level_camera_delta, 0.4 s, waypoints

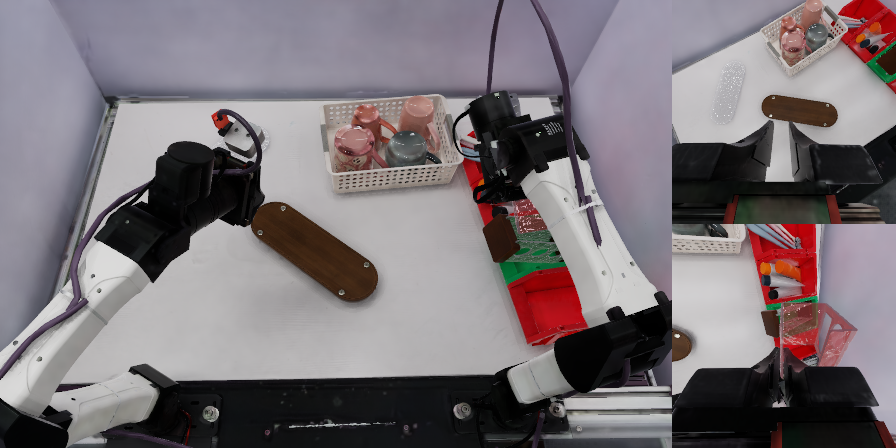R 289 685 470, 33 81 49, 93 -37 -3, 4. L -137 681 470, 42 49 76, 88 -1 -48, 26. Camera 946, 0 86 52, 100 0 0

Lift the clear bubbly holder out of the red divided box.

R449482516508460476496 L500500500500500500499
